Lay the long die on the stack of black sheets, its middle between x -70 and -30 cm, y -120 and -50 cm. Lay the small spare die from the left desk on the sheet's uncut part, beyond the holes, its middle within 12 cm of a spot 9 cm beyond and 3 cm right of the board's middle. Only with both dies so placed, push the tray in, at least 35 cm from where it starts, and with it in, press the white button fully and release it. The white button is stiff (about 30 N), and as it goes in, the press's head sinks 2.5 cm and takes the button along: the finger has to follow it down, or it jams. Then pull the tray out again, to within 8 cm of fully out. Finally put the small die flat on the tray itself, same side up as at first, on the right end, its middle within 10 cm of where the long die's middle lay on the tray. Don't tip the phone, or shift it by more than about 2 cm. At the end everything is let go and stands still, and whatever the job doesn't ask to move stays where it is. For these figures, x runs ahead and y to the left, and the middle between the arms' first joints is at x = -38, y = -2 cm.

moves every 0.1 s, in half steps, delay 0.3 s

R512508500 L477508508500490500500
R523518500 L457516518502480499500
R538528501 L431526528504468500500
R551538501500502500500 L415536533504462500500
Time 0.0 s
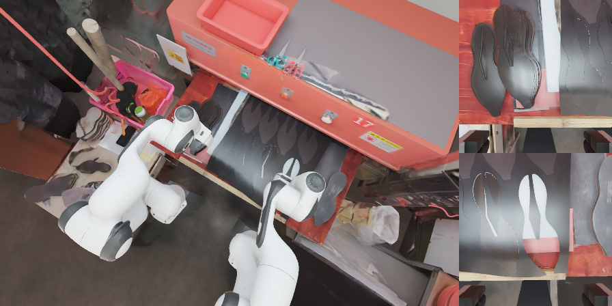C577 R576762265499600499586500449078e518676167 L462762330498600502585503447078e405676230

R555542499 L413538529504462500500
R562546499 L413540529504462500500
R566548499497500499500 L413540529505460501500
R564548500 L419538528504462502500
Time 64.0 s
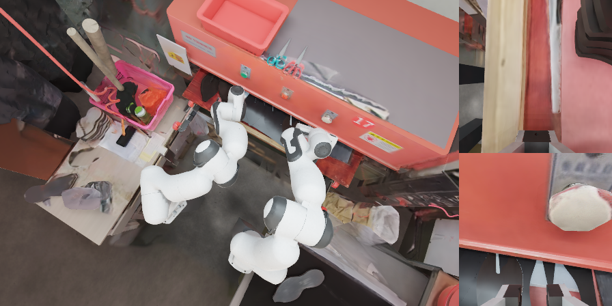C577 R614780344519579558595499470028e559683234 L511831386496600496548505587000e492720287

R441538478491464501507 L441512393494504497500
R455532482491472501500 L448512405493504495500
R456536484492472502511 L444512398491502496500
R452538484492470502511 L442512395493502495500
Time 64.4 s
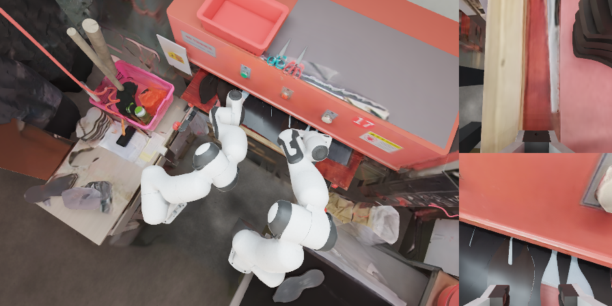C577 R606784342511580558599497484039e561683232 L508831380496600499549503587000e492716282

R443544484490464503507 L439512390495502496500
R454536485492472502500 L451512411496504498500
R454536485492472502511 L448512405495504499500
R452540484491468501511 L446512402495504499500
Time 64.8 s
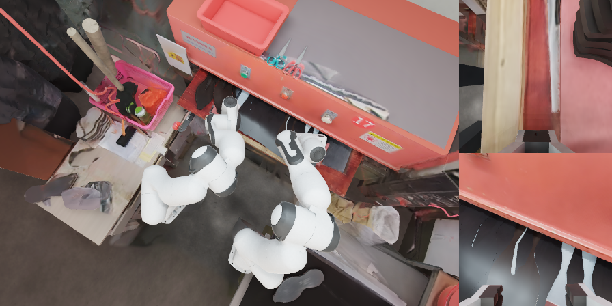C577 R600789341504582557600497497051e564684231 L501831369496600498548504587000e490709277

R443544482489464502507 L443510397
R454536485492470502500 L453510414e471456477
R454536485491470501511 L449510407e467454479
R453538483491468501511 L446510402
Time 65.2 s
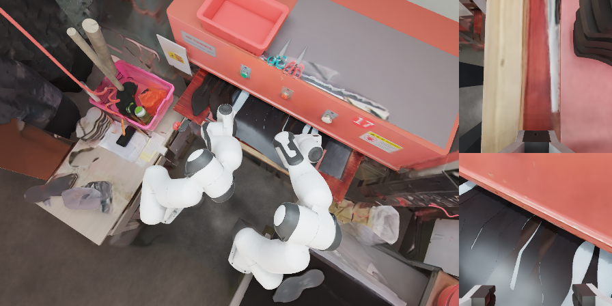C577 R594793341498583556600497508062e566685231 L496831360496600497549504587000e487704273

R448544481489464502506 L442510395
R458536483491470501500 L452510412
R465532483492474502505 L449510407
R469528483494476501506 L446510402
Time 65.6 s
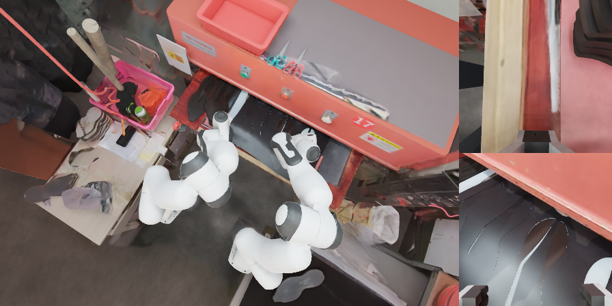C577 R588797340491585553598498521074e567686232 L491831350496600497549505587000e484699270

R469526483492476502500 L443510397
R475522484494480501500 L453510414
R482516485494486501500 L449510407e460462495
R487512485496490500500 L446510402e457462497
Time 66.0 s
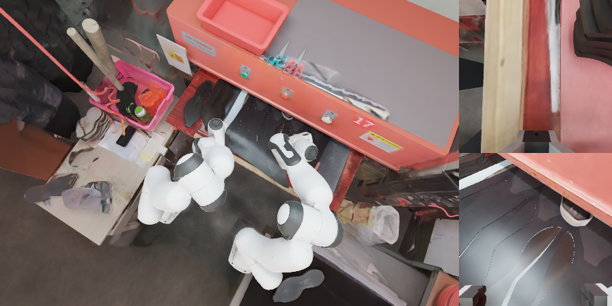C577 R583801340485586549595499531077e569687232 L484831339497600497549504587000e479693266

R489510485496490500500 L442510395
R489510485496490500500 L452508412
R489510485496492500500 L450508409
R493508488496494500500 L451508411
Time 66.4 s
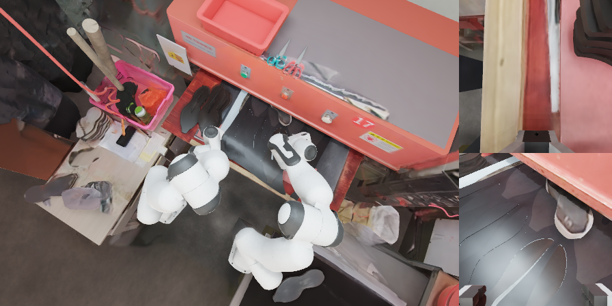C577 R582802340483586549594499534077e569688233 L479831329497600497549504587000e474689265

R495504491 L454508416
R497502495 L458508423
L464508433
L470506443
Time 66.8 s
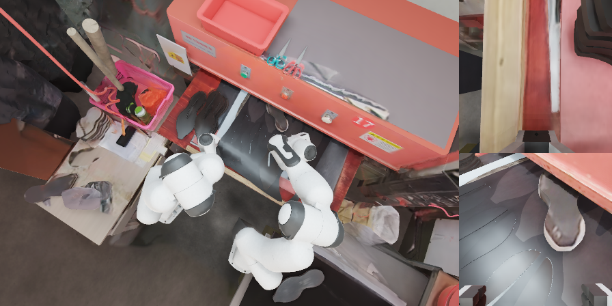C577 R581803338482587547593500537077e570688232 L474831321498600496548504587000e470685264

L474504455
L479504464
L482502469
L485502474
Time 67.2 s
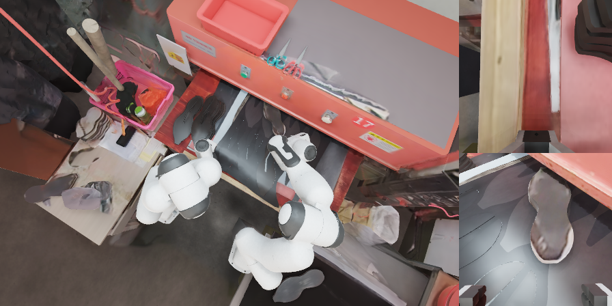C577 R581804338481587546593500538077e570688232 L469832312497600495549506587000e467683263

L486500476
L487500477
L489500481
L491500484
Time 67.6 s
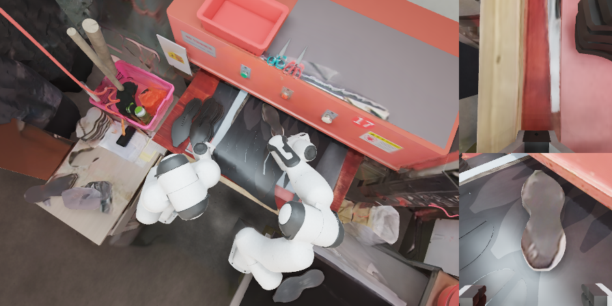C577 R581804338481587546593500538077e570688232 L467832309497600494549506587000e466683262

L493500488
L494500490
L495500491
L495500491
